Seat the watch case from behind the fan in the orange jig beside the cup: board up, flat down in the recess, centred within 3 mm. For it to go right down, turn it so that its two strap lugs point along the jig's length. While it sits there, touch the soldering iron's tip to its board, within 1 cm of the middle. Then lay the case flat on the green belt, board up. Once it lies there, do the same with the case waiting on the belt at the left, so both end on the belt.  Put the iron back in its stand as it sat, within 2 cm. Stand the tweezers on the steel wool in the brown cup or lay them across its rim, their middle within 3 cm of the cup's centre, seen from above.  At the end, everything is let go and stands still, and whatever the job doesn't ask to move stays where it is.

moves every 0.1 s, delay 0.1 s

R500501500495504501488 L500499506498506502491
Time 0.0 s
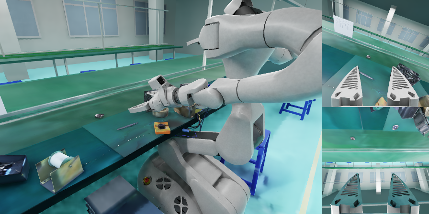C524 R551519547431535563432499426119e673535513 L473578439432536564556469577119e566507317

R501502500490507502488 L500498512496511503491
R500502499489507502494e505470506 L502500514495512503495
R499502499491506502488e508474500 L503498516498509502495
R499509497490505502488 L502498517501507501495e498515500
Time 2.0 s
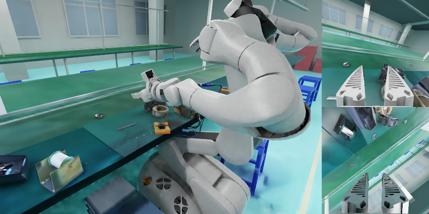C524 R553527544436556553424446464051e685516502 L473574466458530586583475549088e541525316

R505507499490503505494 L501497516502505501500
R504505499491503504500e508496484 L500497515502504501500
R504504499491503504500e507493485 L501497515502505501495
R505509499490504503500 L502497516501505501495
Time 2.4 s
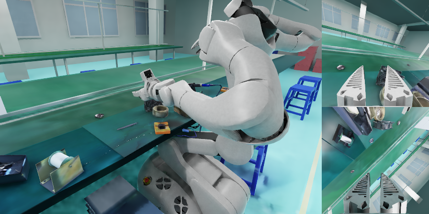C524 R554529543434559547426438474040e687517497 L474573472463527589586475544082e533528317

R506508499490504503500 L502498516501505501500
R505507499490503503500 L501498515501504501500
R504506499490502504500 L501498515501505501495
R504507498490502503500e505497486 L502498515501505502495e479503507
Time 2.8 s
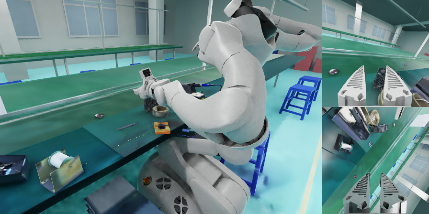C524 R556533542434562542428432487040e688517493 L474572478468526591589476538077e527531319

R505507498490503503500e505495486 L503498516502505502500
R506508498491503502500 L502497515502505502500
R506508498491503502500 L501496515501505502495
R505507497490502502500 L501496516501505502495
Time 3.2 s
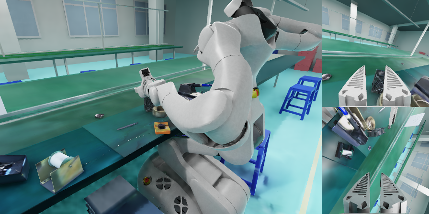C524 R558535541433565536430428498040e690516489 L475572483474523594592477532072e520533322

R506508497489502503500 L503497516501506502500
R506508498490503502500 L502497515501505502500
R506507498491503502500e503494493 L502498515501505503494
R506508498490503501500e502493494 L503497515501506503494
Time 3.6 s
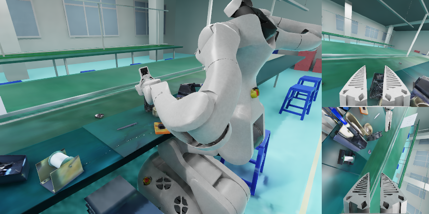C524 R560538539431567529433426510040e690517487 L475571489480522595595479525066e513534325

R506508497489503501500 L502496515501506504500
R506508498490503501500 L502496515501505504500
R506508498490503501500 L502495515500505504496
R507508498489503501500 L502495515500506504500
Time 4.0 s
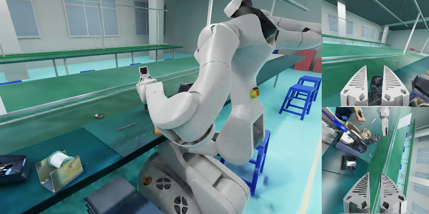C524 R562540538431569522435427522040e691515485 L477571495486521597597483518060e506535329

R507508498489503501500 L503497515500506504500
R507507498490503500500 L502498514500506504500
R506507497490503500500 L503496515500506505500
R506507497490504500500 L502496515499506506500
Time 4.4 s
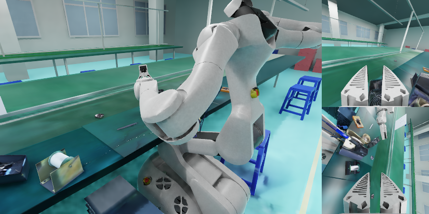C524 R564543537431571515437431535040e691514484 L478570500493521598599488510057e499535333

R507508497489504500500 L503495516499507506500
R507508498490503500500 L503497514499506505500
R507507498490503499500 L503497514498506506500
R506507497490503499500 L504498514497507507500
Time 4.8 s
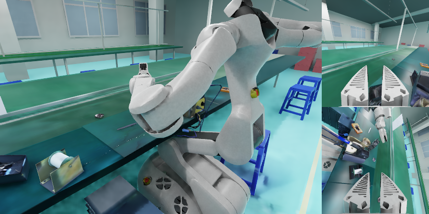C524 R566546535431572508439436547040e691513484 L479569506499522598600495502057e492533339

R506507497489504499500 L504498515497507508500
R506507497490504500500 L503497514498507507500e487502514
R506507497490504499500e499503503 L503496514497507508500e488505514
R507507496489504499500e499503505 L502496515496507509500
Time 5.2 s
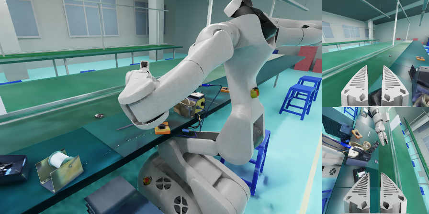C524 R568548534432573501441444558040e691512485 L482570511507527596600504492057e485530344

R506506496488504499500 L503495515496507510500
R505505498491503499500 L500494511498505508500e490503513
R505506497490504499500 L501494511497506508500e490507514
R506507494488505499500 L506498513495507509500
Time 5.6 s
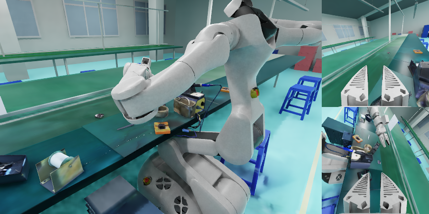C524 R570550533433574494443454568040e691512486 L484570516512533594597514482057e480530351

R508508495487505498500 L503494515495507511500
R508509494486505498500e498502506 L504492515494508512500
R508509494485506498500e498504506 L504493515493508512500
R505505495488505498500 L502490513495506511500e484501527
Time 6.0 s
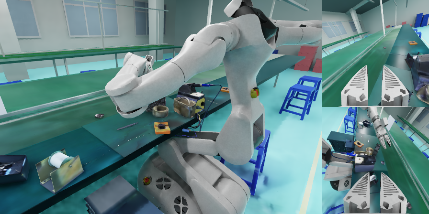C524 R573553530434573485447469579040e691511487 L487573520517544588592523470057e473531359

R506505495488505498500 L503490513494507511500
R507508493485506497500 L508496513492508511500
R506507494488506498500 L503490513495506510500
R506507493487506498500e499505503 L503490513494506510500
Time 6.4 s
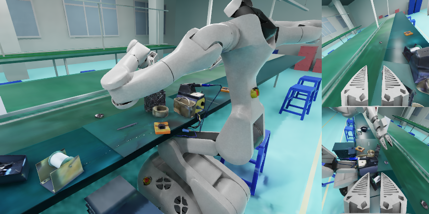C524 R575555528434572477453484587040e690511489 L490573524519556581585532458057e466530372

R507508492485507497500e498507504 L506497512491507512500
R504504495489505498500 L502491511494505510500
R504504494488506498500 L502489512494506510500
R505506491485508497500 L505498511490507511500
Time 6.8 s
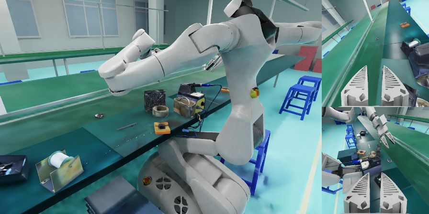C524 R577557525434569470460501592040e690512490 L493574527518567572576537447057e461524386

R505506493489505497500 L503492511494505509500
R505506493488506497500e499507502 L503489512494505509500
R505507490484508497500e499510501 L505498510489507511500
R502503494490506499500 L503492511493505509500
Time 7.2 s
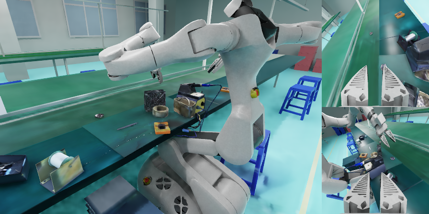C524 R579560522434566464469520593040e690512490 L496576530515579560566537435057e458515402

R502503494491505499500 L502488512495504508500
R503504492488506498500 L504498508491505509500
R503505493488506497500 L503496509493505509500e509461532
R502505493489506497500e499507499 L503493510494505508500e511462528
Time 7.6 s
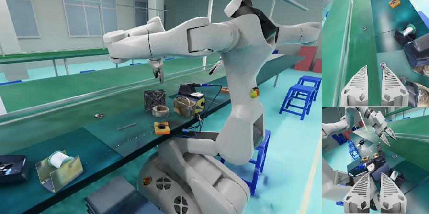C524 R580561519432561459477534591040e690513490 L497576532509587549557536426057e459502417

R502505492490506498500e500510498 L503494509493506507500
R501502493491506499500 L505494509493506507500
R501501495492505499500 L503494508495504506500
R501502495493504499500 L503496506496504505500
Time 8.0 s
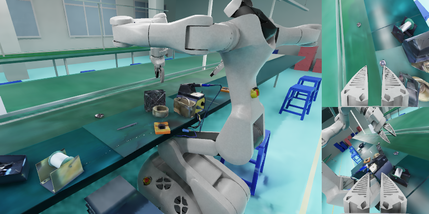C524 R581562516431557457484547587040e690515489 L498576534504592539549532419057e464490427

R502503495493504498500 L503498505496505505500
R502503495493504498500e499507498 L503498505496505505500e515477515
R501503496494504499500e499509498 L502497505496504504500e516476514
R500501497495503500500 L501495506497503504500
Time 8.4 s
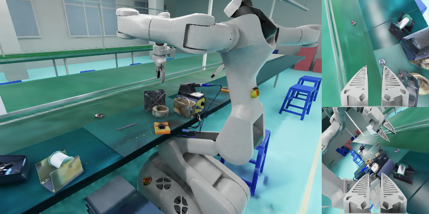C524 R581563513430555455490555583040e690516489 L499576535500595532542529414057e469483433

R500501497495503499500 L502497504497503503500
R500501498496502499500 L503499502497503502500
R501502498497502499500 L501499502498503502500e510486506
R501502497497502499500 L500499502498503502500e511485505
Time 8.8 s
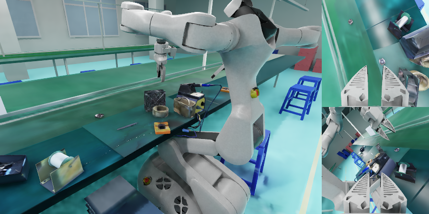C524 R581564513428553454493559580040e690517488 L500576536498596528538527412057e473478437

R501502497496502499500 L500496503498502502500
R500501496496502500500e500507498 L501497502498502502500
R500502497496502500500e499507498 L502500500498503502500
R500500498497502500500 L501500500498503502500
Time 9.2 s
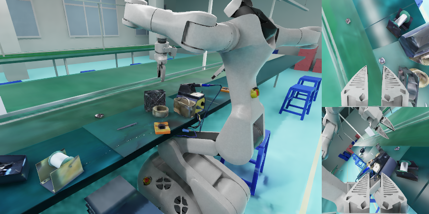C524 R581564511428551454495563577040e690518488 L500576537497597525535525410057e477474439

R500500497497502499500 L500499501498503502500e511488505
R500501498497502499500 L500499502498503502500e512487505
R500501497497502499500 L501496504498503502500
R500501497496502499500 L501498502498502501500
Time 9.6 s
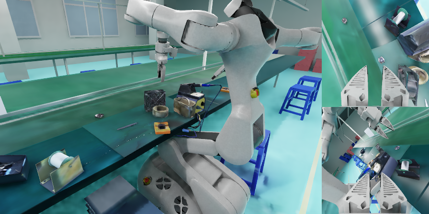C524 R581564511427550453497566575040e690519487 L500576537495597523531523408057e480471441

R501502496496502499500 L501500500498502501500
R501502497497502500500 L500500500498502501500e510490504
Re500505498 Le509491503
L500496503
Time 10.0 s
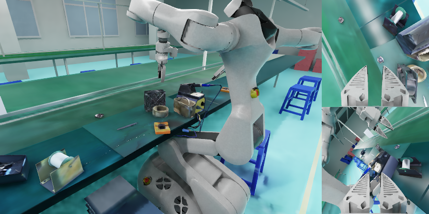C524 R581565509426548453500569572040e690519486 L500576537495598520529520406057e483469443

hold
hold
hold
hold
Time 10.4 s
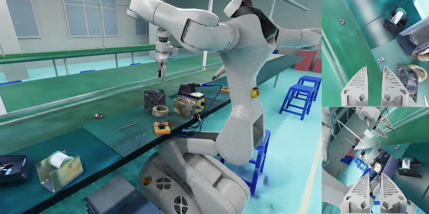C524 R581565509426548453500569572040e690520486 L500576537494598520528521406057e484468443

hold
hold
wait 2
R499501496495503499500 L500506499499497500500
R499503491490505498500 L500512498498493499500
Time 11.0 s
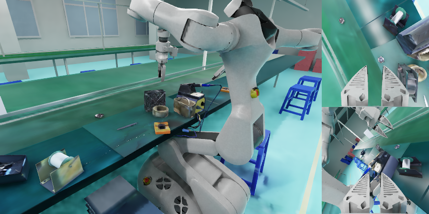C524 R581565509426548453500570571040e690520486 L500576537494598520529521406057e484468443

R499503490489506498500 L500516497497492498500
R499503491488507498500 L500516497497492498500
R499504490488508498500 L501517497497492498500e509506511
R499504491488507498500 L501516497497492498500e509505511
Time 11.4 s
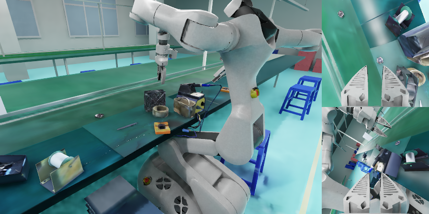C524 R580566505423542452507580559040e690521484 L501581536495599516539517409057e486471447

R498503490488507499500 L499513499497492499500
R498504491488507499500 L499515498497492499500
R498504491489507499500 L500517497497492499500
R498503492488507499500 L500517497497493498500
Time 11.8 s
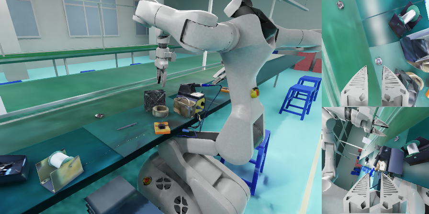C524 R579567500419535453513589544040e691521480 L500586536495599512548513413057e489473450

R498502491488507499500 L501517498497493498500
R498503492488507498500 L501517497497493499500
R498503493489507499500 L501516497497493499500
R499503494490506499500 L501515498497494498500e509506509
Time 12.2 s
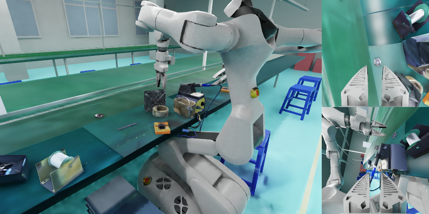C524 R578568496415528456517595527040e691521476 L500592536496600508556509418057e491477454

R499502496491506499500 L500514498497495498500e509504508
R499502497492506499500 L500509501499496500500
R499502498493505500500 L501508501499496500500
R499502500494505500500 L502510498498496499500
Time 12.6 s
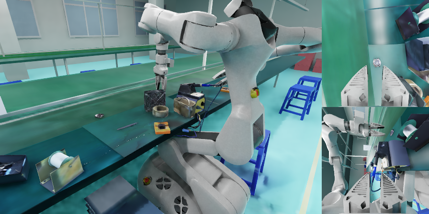C524 R577568494412523459520597513040e692520472 L500597536497600505562506422057e493479457

R499501501494505500500 L502509498498497499500
R499501500495504500500 L501509497498497499500
R499502500496504500500 L501508497498497499500
R499502501496504500500 L501508497498497499500
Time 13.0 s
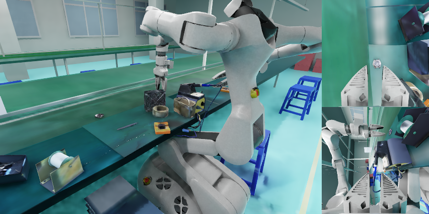C524 R576568493410520462520598505040e692519470 L500599536498600504565504424057e495482458

R500501501497503500500e499504494 L502507497499497499500
R500501502497503500500e499505495 L502506496e505499502
R499500502497503500500 L501505498499498499500e506498503
R500500502497502500500 L499501502
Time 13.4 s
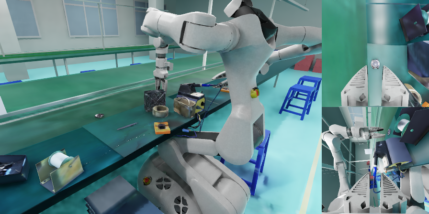C524 R576569492408518464519598499040e692520468 L501602535499600502568502427057e496483459

R500500501497502500500 L500502501499499500500
R500500501497502500500 L501504499
R501501501498502499500 L501505499499499500500
R501502502498502499500 L500504499500498500500
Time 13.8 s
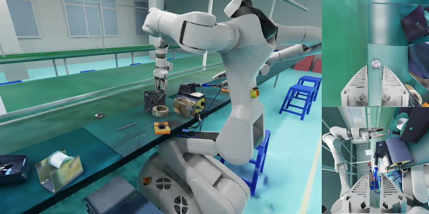C524 R576568492408516465519598495040e692519467 L501603535499600501569502427057e498483460

R500501501498503500500e499503494 L499504499
R500501502498503500500e499504494 L501504498499498499500
R500499502498502500500 L502504498e506500503
R500500501498502500500 L502505498
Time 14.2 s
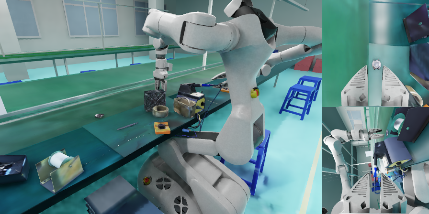C524 R576569492407516468519598492040e692520465 L500604535499600501571501429057e498484461

R500501501497502500500 L500502502500499500500
R500501501497502500500 L500502500
L501504499
R500501502 L501504498
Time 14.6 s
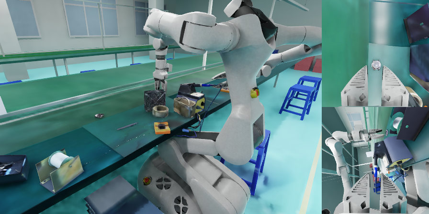C524 R576569492406514469519598488040e692520464 L500605536499600501571501430057e499484461

R500501502 L501502498
R500501502 L501501498
L501501498
L500501498
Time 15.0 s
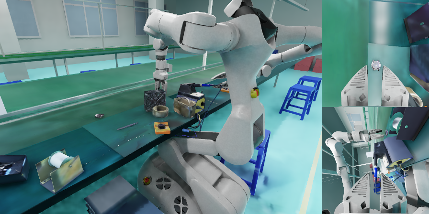C524 R576569492406514469519597488040e692519464 L500605535500600501571501430057e499484461

hold
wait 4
L501503500500499500500
L501506500
L501507500
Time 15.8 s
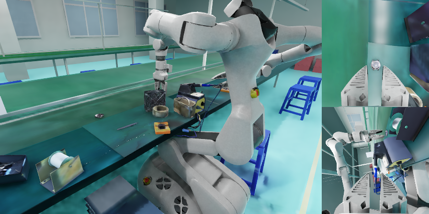C524 R576569492406514469519597488040e692519464 L500606535499600500572501430057e499485462

L500506500
L500506500500499500500
L500507500
L501507500
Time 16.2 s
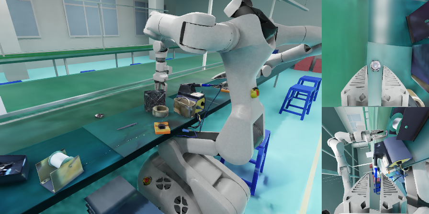C524 R576569492406514469519597488040e692519464 L500609535499600500572501431057e499486462

L501506500
L500506501
L500506501
L500506501
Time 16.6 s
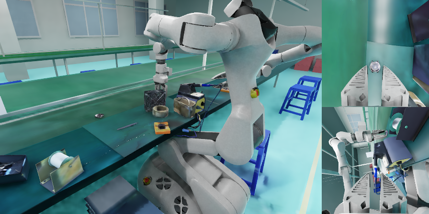C524 R576569492406514469519597488040e692519464 L501611534500600500573500431057e499488462

L499505501
L499504501
L499503502e505500502
L499503502e505499502
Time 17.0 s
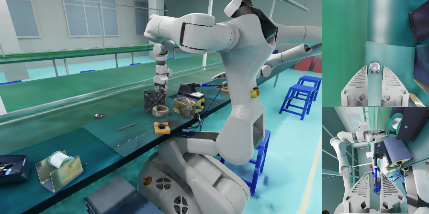C524 R576569492406514469519597488040e692519464 L501613534500600500573500432057e499489463

L499500504
L498499503
L498499502
L499499502500500500495
L499499502500500500495
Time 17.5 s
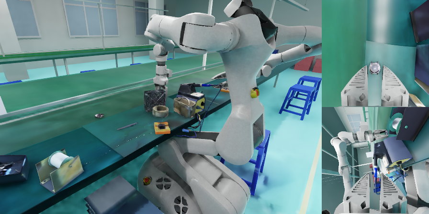C524 R576569492406514469519597488040e692519464 L501614534500600500573500432056e500489463

L500499501500500500492
L499499500500500500492
L499500500500500500492
L500500500500500500492
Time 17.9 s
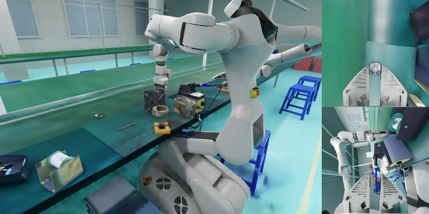C524 R576569492406514469519597488040e692519464 L501614535500600500573500432043e500489463

L500500500500500500492
L500500500500500500492
L500500500500500500495
L500500500500500500495
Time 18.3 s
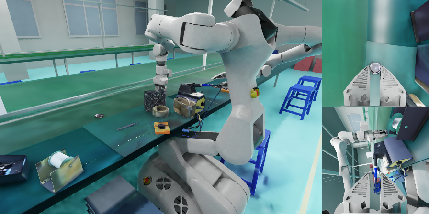C524 R576569492406514469519597488040e692519464 L501614535500600500573500432039e500489463

L500494500500500500506
L500488500
L500489500
L500488500
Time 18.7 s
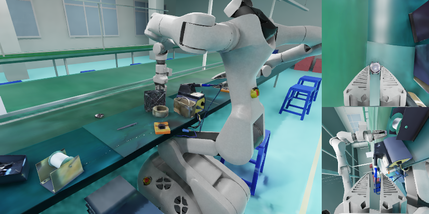C524 R576569492406514469519597488040e692519464 L500612535500600500573500431039e500487463

L501486499
L501485500
L501491500
L501496500
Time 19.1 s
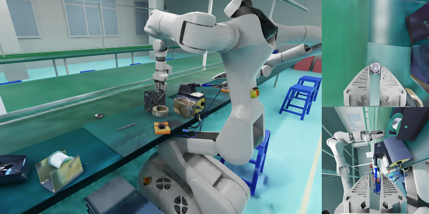C524 R576569492406514469519597488040e692519464 L500607535500600500573500431039e500485462

L502499499
L502499499
hold
hold
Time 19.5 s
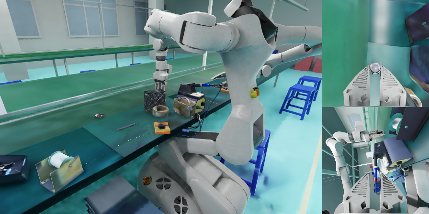C524 R576569492406514469519597488040e692519464 L501607535500600500573500432039e500484462

hold
L498495497501498499500
L496490495502496498500
L491488494502494498500
L491488493502494499500
L491488493502494499500
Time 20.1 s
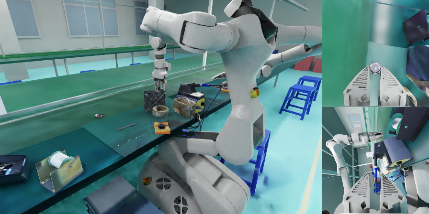C524 R576569492406514469519597488040e692519464 L500603533503600502577499436039e495481458

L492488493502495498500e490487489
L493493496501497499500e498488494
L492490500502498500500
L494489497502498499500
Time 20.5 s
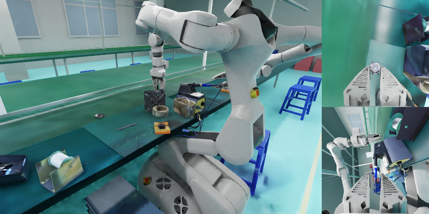C524 R576569492406514469519597488040e692519464 L498599530505600504580498441036e491477454

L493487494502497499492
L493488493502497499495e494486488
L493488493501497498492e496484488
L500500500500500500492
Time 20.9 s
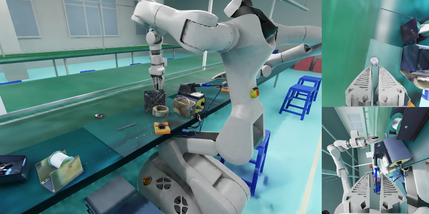C524 R576569492406514469519597488040e692519464 L497595527507600506583497444025e488474451

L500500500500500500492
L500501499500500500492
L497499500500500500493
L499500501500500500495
